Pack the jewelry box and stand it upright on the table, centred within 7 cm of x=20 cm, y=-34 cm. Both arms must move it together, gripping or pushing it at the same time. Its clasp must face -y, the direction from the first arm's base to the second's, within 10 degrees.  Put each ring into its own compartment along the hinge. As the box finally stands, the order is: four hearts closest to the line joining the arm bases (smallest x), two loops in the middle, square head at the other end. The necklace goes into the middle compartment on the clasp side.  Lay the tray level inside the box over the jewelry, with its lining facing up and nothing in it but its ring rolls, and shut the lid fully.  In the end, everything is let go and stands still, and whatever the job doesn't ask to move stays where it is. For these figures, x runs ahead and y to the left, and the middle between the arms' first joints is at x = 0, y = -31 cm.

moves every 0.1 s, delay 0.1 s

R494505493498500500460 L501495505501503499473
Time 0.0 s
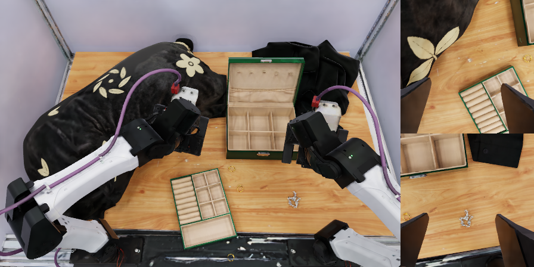C560 R563689342515575564598496481086 L480690356516572567596505472087

R488510486495499501460 L502489510502506498474
R477519474491500502460 L505474525505514495482
R471526466488501502486 L507458540508521492500
R463534455485502502491 L513439555512529488500
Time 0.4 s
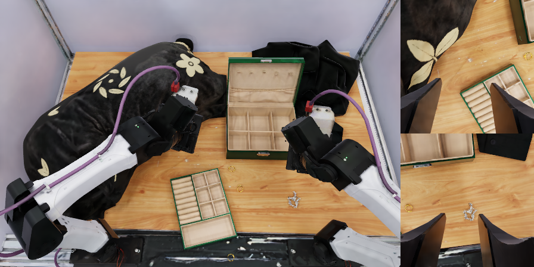C560 R558692337512579561599496486039 L479689358520573565594503467061

R460538448483504503500 L520428563515537486500
R457541443482505503500 L525430566517544485500
R456541441481507504500 L527435566518548485500
R454541440480507505500 L527444561518549486500
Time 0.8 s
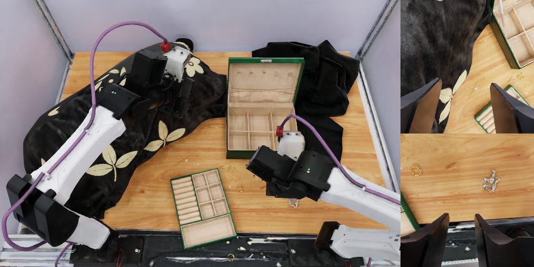C560 R544704322509588547600494492035 L479672379544563564584496445061

R453541440479508506500 L528448556518549486500
R450541440479507506500 L525458537516542488500
R446541440479507507500 L521467520512534490500
R448537445481506507500 L515479500507524494500
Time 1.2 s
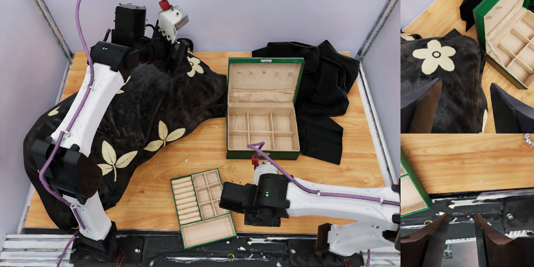C560 R530717304509596528600493493035 L483661400572548551559497419061

R452533450482505508500 L511481492505516495500
R460524460485505507500 L506486491504510497500
R467518467487504506500 L503489494503507498500
R478510478492504504500 L502489496503505498500
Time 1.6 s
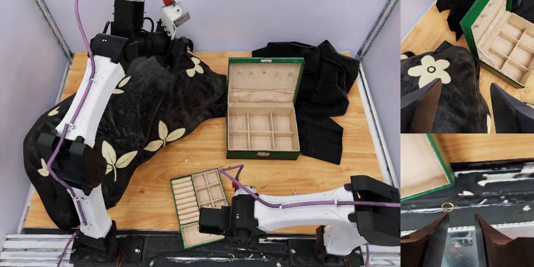C560 R518727290506599512600495492035 L486659400580544542548497412061

R485503487495503504500 L501489497503504498500
R490499493497502503500 L501490498503503498500
R494497496498502502500 L501493499502502499500
R496498497 L501496500
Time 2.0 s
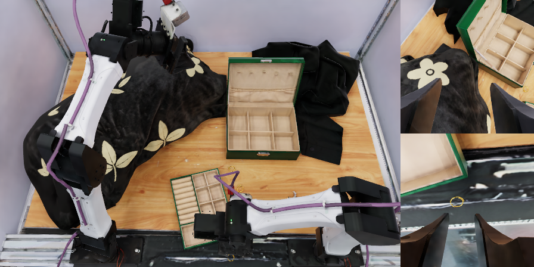C560 R514730286503600507600498490035 L487657399582542540544498410061

R497498498 L500497500
R497498498
R497498499 L500503501
R497498499 L500503501
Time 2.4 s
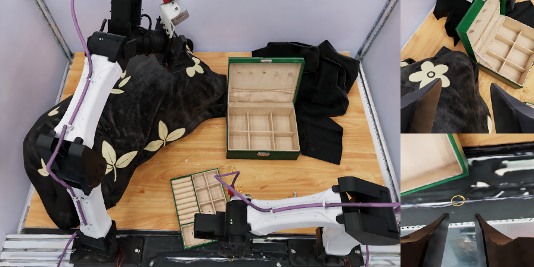C560 R514730286503600506599498489035 L487655399582541539543499410061

R498498499 L499503501
L499503501
L500503501
L500503501
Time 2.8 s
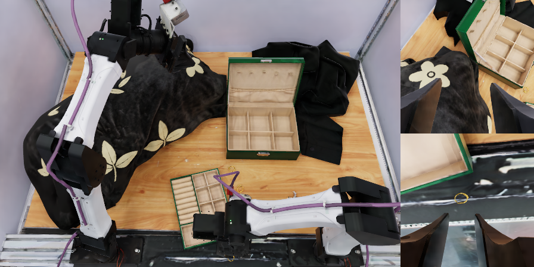C560 R513729285502600506599499489035 L487655399582541539543499410061

L500503501
L500502501
R500506500 L500502500
R499512500499499501500
R499517501
R499521501498499501500
R501518501
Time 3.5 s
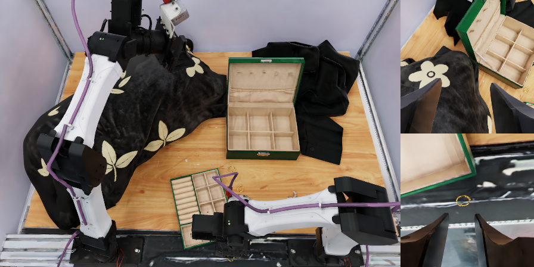C560 R512731285502600505599499489035 L487656399582541539543499410061

R502513501
R502507501
R504505502
R505505502
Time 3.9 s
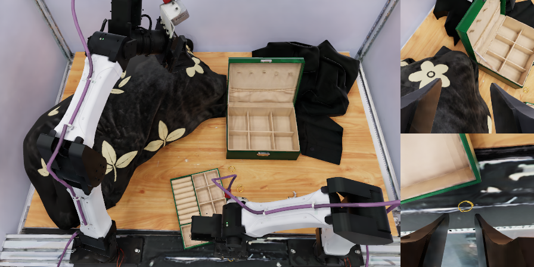C560 R511734285501600504599499489035 L487656399582541539543499410061

R506505502
R505508502
R503509502
R500510502
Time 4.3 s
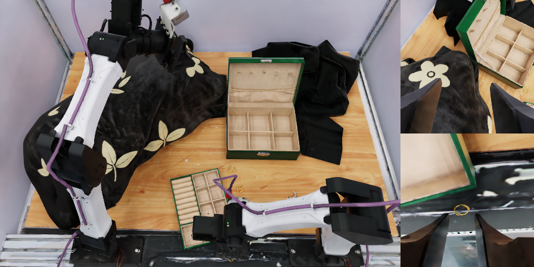C560 R513735285502600504599499490035 L487656399582541539543499410061

R499511501
R499508501
R499505501
R499504501
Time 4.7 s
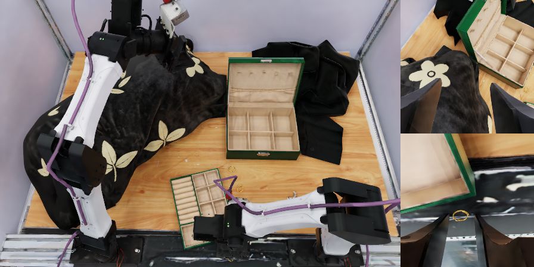C560 R513737285501600504600499490035 L487656399582542539544499410061

R499504501
R499504501500500500480
R499504501500500500480
R501504501500500499486
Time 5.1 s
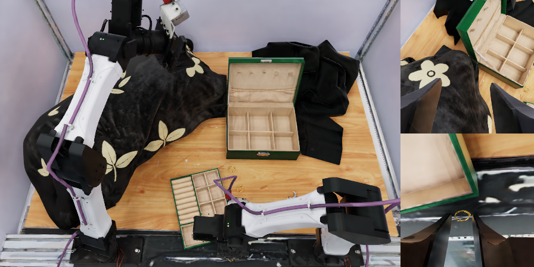C560 R512737285501600504600500491024 L487656399582542539544499410061

R501504501
R501504501
R501504501
R501497501501500500506
R502490501
R502472501
R502453501
R503441508502500500500
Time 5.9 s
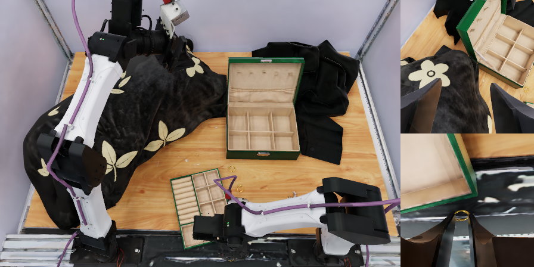C560 R513736285502600503600498491019 L487656399582542539544499410061

R504435516504500502500
R515444535508500500500
R526454551511499497500
R531465567515498496500
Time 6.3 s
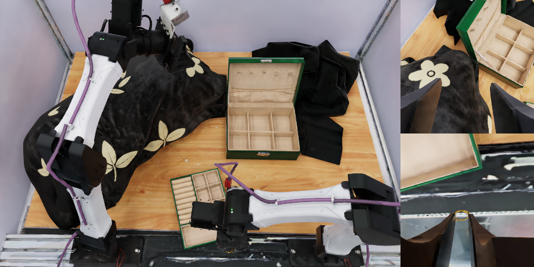C560 R511722290499600505599502489019 L487656399582542539544499410061

R532470575517496497500
R531476579519494497500
R529479581520492498500
R526481582521491498500
